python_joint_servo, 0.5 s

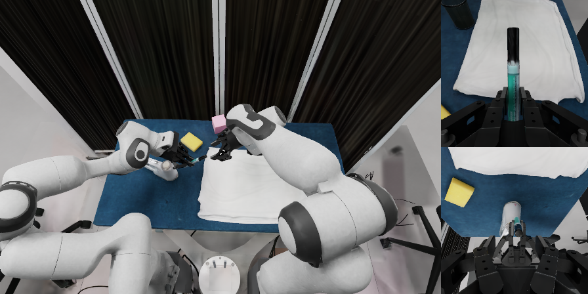R joints 24 -5 -3 -139 61 130 20, 433 38 251, -4 70 -72, -100 -5 1, 55. L joints -82 -53 93 -151 17 145 37, 422 146 165, 1 -68 -73, -100 -3 1, 15. Camera -94 -24 1147, 52 4 -85, 6 -100 -1
right.servo_j([0.413, -0.088, -0.056, -2.432, 1.060, 2.277, 0.348])
right.gripper.move(0.055)
left.servo_j([-1.427, -0.918, 1.628, -2.636, 0.305, 2.532, 0.648])
left.gripper.move(0.015)

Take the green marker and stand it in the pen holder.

right.servo_j([0.446, 0.002, -0.022, -2.397, 1.150, 2.345, 0.297])
left.servo_j([-1.451, -0.945, 1.643, -2.614, 0.302, 2.552, 0.643])
left.gripper.move(0.000)
